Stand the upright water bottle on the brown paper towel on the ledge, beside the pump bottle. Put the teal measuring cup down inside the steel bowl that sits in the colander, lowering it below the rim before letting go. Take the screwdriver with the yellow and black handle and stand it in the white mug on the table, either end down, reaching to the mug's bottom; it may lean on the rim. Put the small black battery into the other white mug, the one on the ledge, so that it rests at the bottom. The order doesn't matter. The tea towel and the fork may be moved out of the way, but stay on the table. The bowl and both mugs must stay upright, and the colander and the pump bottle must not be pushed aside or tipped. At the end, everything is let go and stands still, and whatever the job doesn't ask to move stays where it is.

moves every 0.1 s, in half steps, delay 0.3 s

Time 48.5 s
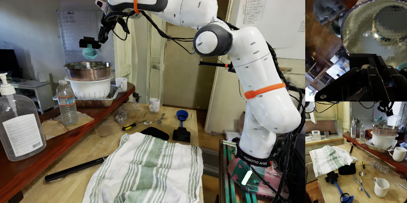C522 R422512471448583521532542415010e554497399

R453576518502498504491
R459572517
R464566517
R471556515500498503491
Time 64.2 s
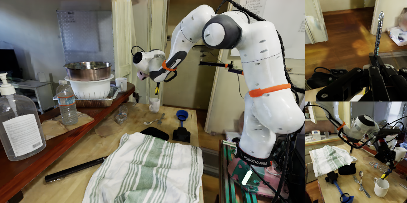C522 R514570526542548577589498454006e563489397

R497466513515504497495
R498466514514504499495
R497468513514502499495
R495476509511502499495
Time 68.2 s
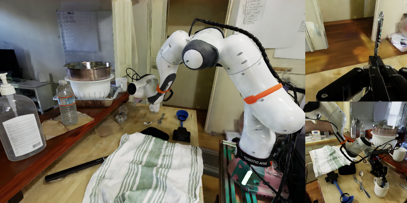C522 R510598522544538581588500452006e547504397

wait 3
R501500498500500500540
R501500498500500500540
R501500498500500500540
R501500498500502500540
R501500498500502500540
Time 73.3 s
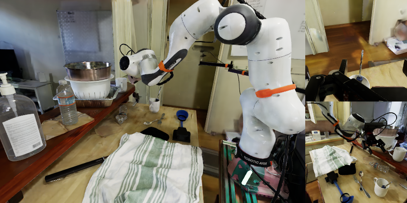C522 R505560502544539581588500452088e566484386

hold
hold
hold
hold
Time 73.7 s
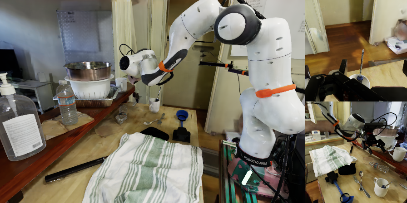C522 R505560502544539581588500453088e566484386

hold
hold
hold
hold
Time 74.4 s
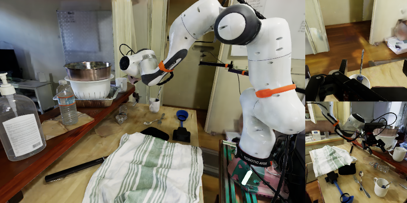C522 R505560502544539581588500453088e566484386

done
